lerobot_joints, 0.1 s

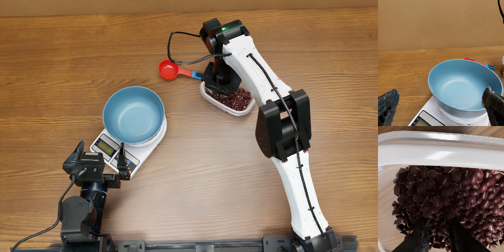R joints 23 147 134 -84 -4 49, 435 -62 50, -11 3 -99, -43 -90 2, 18. L joints 0 2 0 -5 4 2, 244 237 174, 99 -7 -13, -7 -100 -2, 90. Camera 31 28 897, 34 0 -94, -3 -100 -1
{"right_j1.pos": 22.7, "right_j2.pos": 146.9, "right_j3.pos": 134.3, "right_j4.pos": -84.3, "right_j5.pos": -4.4, "right_j6.pos": 48.8, "right_grip.pos": 20, "left_j1.pos": 0.1, "left_j2.pos": 1.6, "left_j3.pos": 0.0, "left_j4.pos": -5.4, "left_j5.pos": 4.3, "left_j6.pos": 1.8, "left_grip.pos": 100}

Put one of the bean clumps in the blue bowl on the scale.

{"right_j1.pos": 22.9, "right_j2.pos": 143.2, "right_j3.pos": 137.7, "right_j4.pos": -87.3, "right_j5.pos": -4.2, "right_j6.pos": 46.3, "right_grip.pos": 17, "left_j1.pos": 0.1, "left_j2.pos": 1.6, "left_j3.pos": 0.0, "left_j4.pos": -5.4, "left_j5.pos": 4.3, "left_j6.pos": 1.8, "left_grip.pos": 100}
